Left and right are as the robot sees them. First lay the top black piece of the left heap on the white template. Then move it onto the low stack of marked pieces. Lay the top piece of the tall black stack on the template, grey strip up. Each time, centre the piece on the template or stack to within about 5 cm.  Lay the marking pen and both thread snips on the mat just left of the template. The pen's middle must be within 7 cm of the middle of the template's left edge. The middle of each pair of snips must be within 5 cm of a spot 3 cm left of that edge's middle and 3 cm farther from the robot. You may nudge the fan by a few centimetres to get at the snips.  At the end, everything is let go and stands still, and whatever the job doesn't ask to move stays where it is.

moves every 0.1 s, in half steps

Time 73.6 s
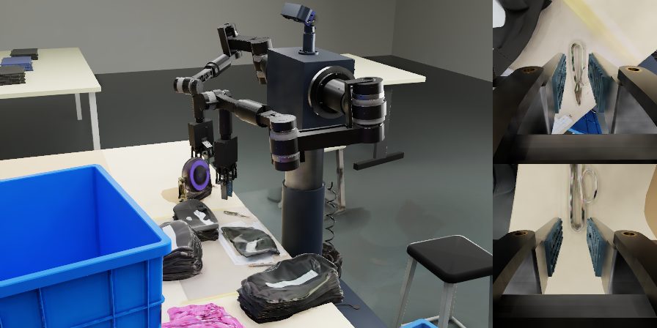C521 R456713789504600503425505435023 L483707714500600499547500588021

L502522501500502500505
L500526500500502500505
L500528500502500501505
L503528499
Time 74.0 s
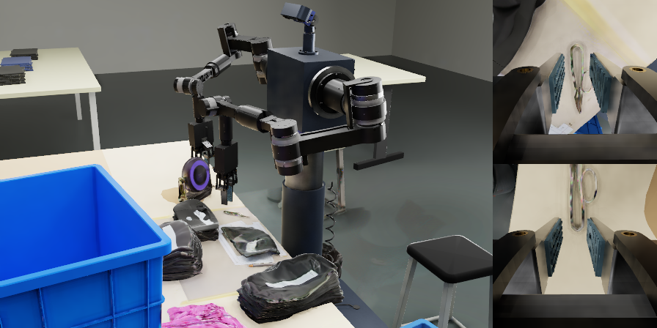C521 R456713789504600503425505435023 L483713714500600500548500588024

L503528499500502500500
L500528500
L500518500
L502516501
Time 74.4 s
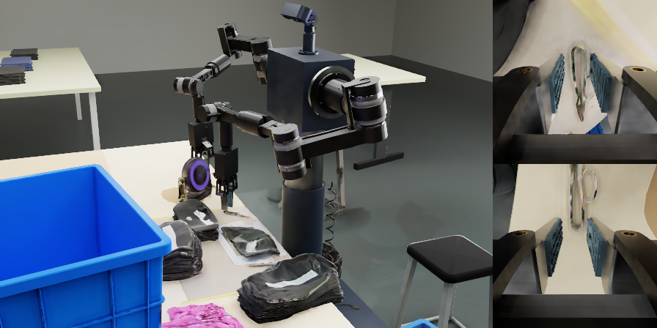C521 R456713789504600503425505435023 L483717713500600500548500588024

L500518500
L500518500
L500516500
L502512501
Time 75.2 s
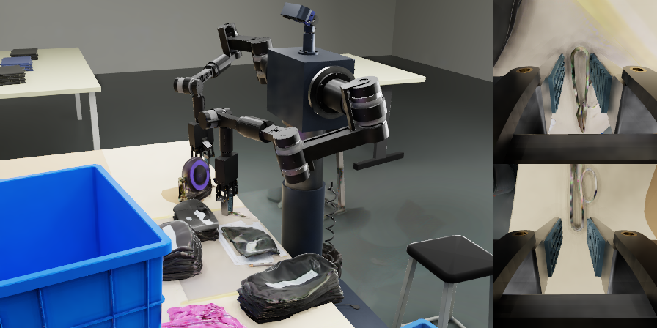C521 R456713789504600503425505435023 L483722713500600500548500588020

L499500502500500500476
L500500500500500500486
L502500501500500500491
L502500501500500500491
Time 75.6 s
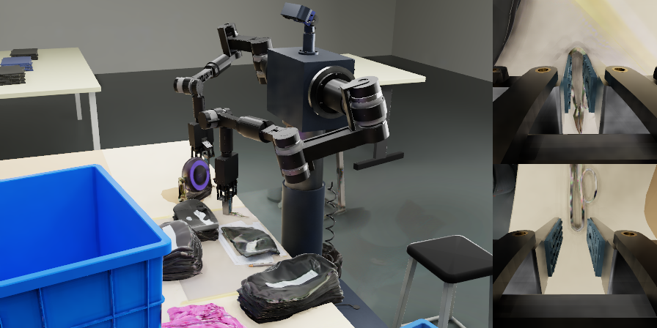C521 R456713789504600503425505435023 L483722713500600500548500588010

L500500500500500500491
L500488500
L500476500
L500472500
L500472500
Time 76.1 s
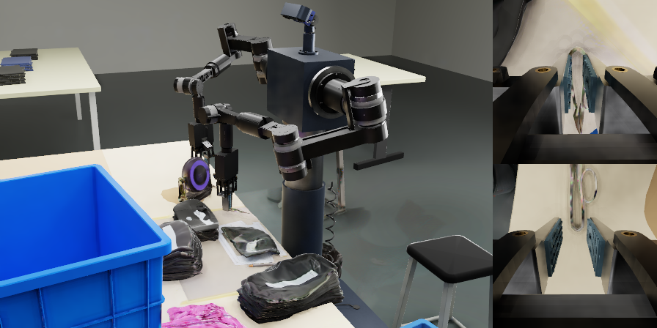C521 R456713789504600503425505435023 L483718714500600500548500588010

L500482500
L500492500
hold
hold
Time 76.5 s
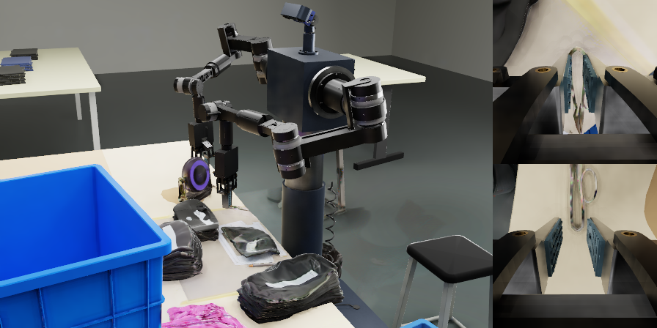C521 R456713789504600503425505435023 L483716714500600500548500588010

hold
L500498489
L496494460500498500491
L494486425500494500491
L498476397498492499491
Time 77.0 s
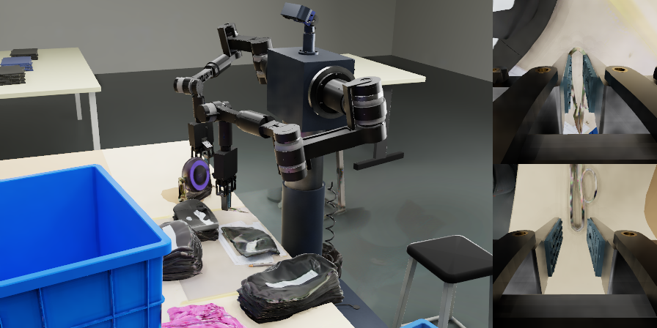C521 R456713789504600503425505435023 L483714703500600500546500589010

L509470381498490499491
L518466379500490500491
L525464388500490500491
L530466404500490500491
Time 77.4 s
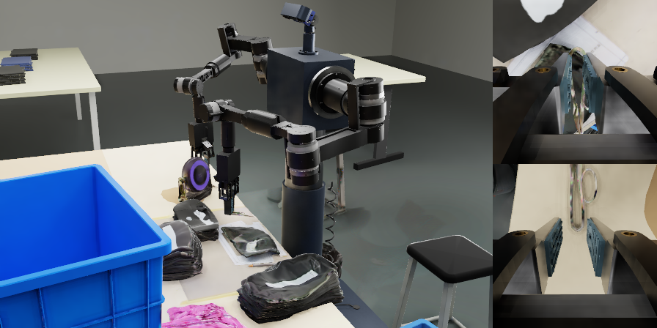C521 R456713789504600503425505435023 L487707680500600500540500592010

L529474428500492500491
L519484456
L506494483
hold
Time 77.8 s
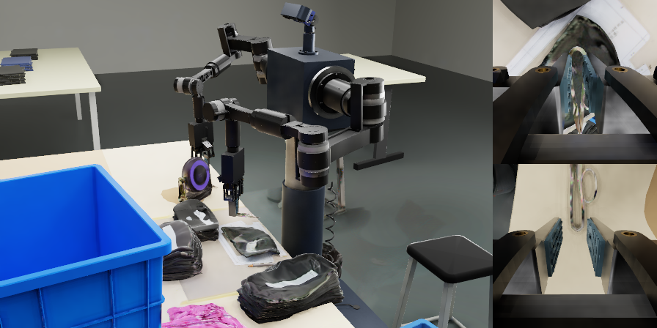C521 R456713789504600503425505435023 L491704671500600499537501593010

hold
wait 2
L499500491502496501491
L493504467502490501491
L488512431503480499491
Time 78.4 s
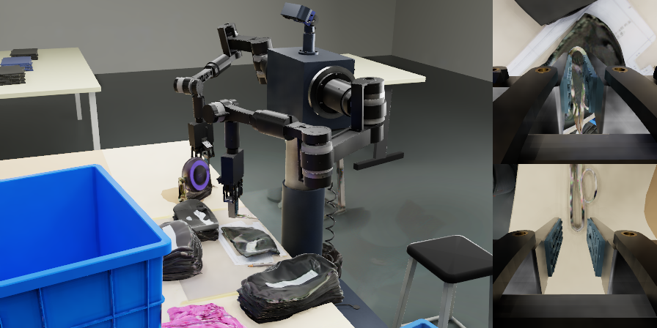C521 R456713789504600503425505435023 L490704667500600501533499595010

L489518400503470499491
L494522376503464499491
L504526358500460500491
L517528348500456500491
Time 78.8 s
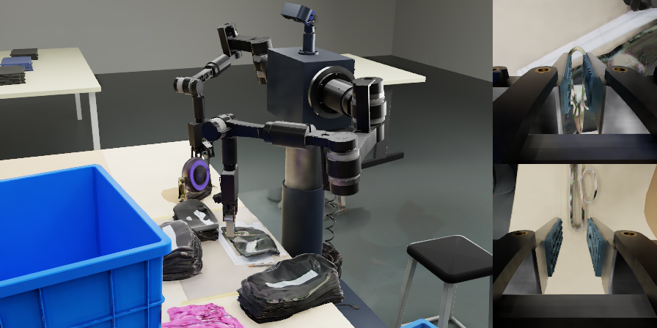C521 R456713789504600503425505435023 L490709641500600502507498600010

L528526346500456500491
L539524352498458499491
L547520366498460499491
L549516388498466499491
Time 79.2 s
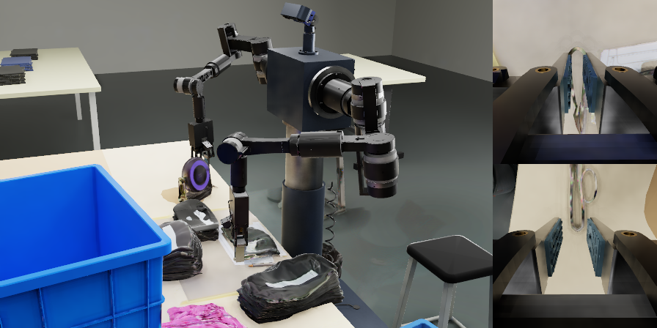C521 R456713789504600503425505435023 L498714612500600501477499597010

L541512415498476499491
L525508450498486499491
L512504481498494499491
hold
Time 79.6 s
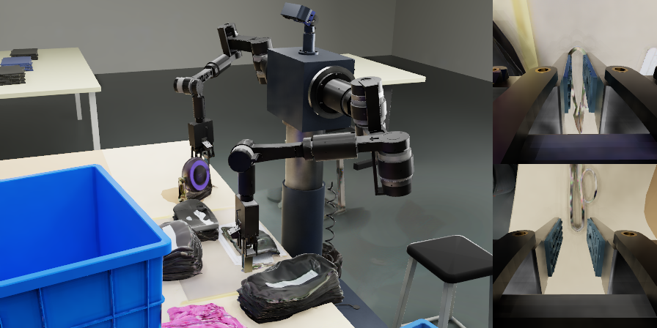C521 R456713789504600503425505435023 L502715603500600500469500595010

hold
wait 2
L500512500
L497524501
L499528502
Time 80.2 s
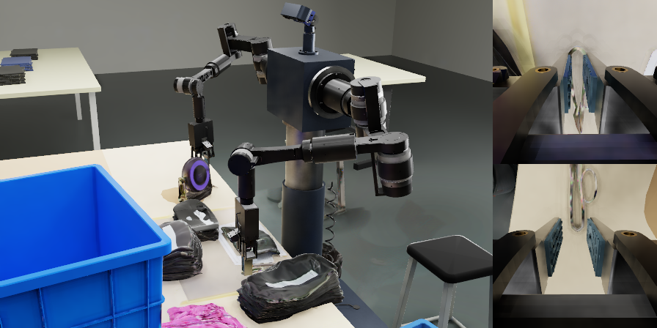C521 R456713789504600503425505435023 L502717603500600500469500595010

L500528500
L500518500
L500506500502500501517
L500500500502500501517
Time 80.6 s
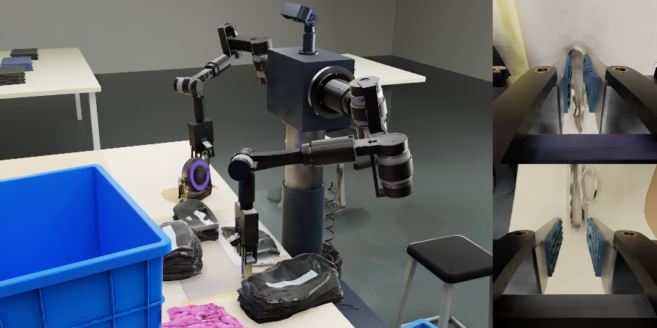C521 R456713789504600503425505435023 L502721603500600500469500595016

L500498500500500500515
L500500500500500500505
L500488500
L500476500
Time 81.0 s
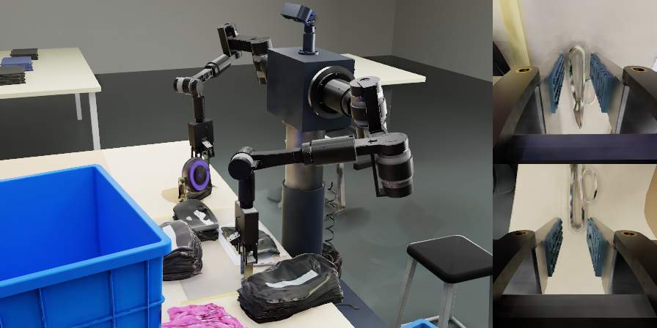C521 R456713789504600503425505435023 L502720603500600500469500595025

L500472500
L500470500
L500478500
L500478500
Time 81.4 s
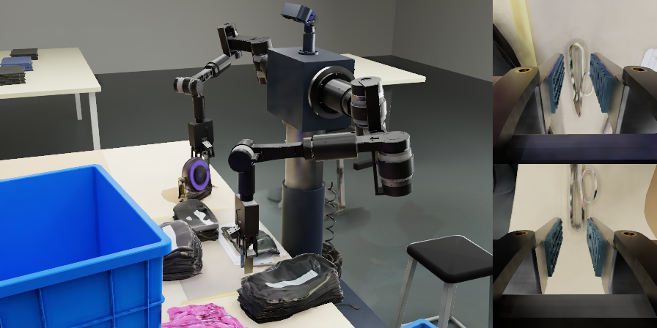C521 R456713789504600503425505435023 L502714603500600500469500595025

L500474500
L498470499
L498472499
L500486500
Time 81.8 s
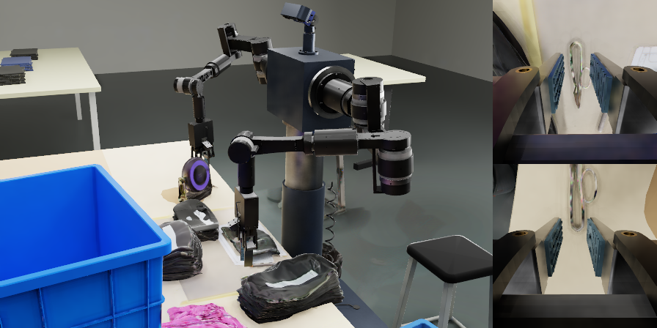C521 R456713789504600503425505435023 L502709603500600500469500595025

hold
hold
hold
R501510498
R501522496
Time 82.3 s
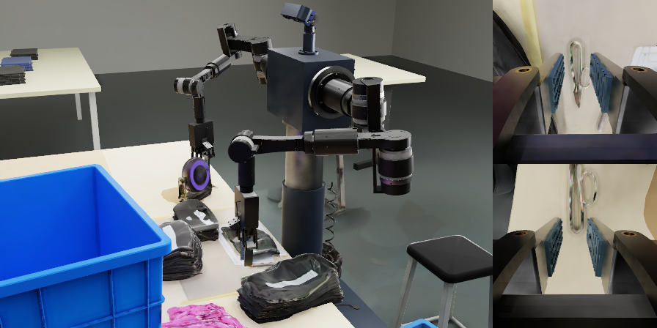C521 R456714788504600503425505434023 L502709603500600500469500595025

R503528497
R503528497
R503528499
R502528501
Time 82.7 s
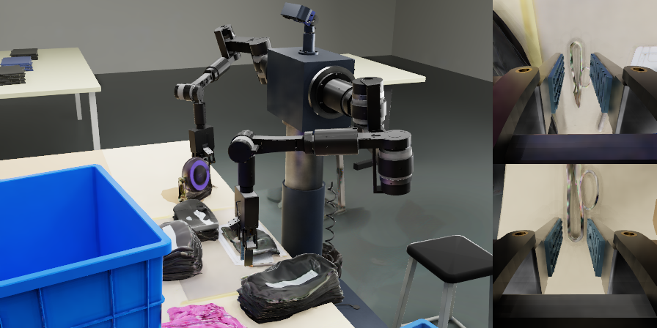C521 R456720787504600503425505434023 L502709603500600500469500595025

R502516501
R500508500
R500506500
R500506500
